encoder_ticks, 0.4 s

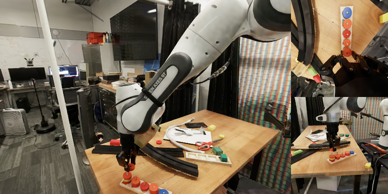R joints 7 17 9 -126 -4 143 3, 540 155 88, 0 0 -100, -27 96 0, 36. Camera 134 462 512, 68 -68 -25, -71 -70 -2
2126,2236,2152,617,2001,3679,2084,36

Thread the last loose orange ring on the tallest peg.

2133,2262,2154,644,1997,3674,2092,0
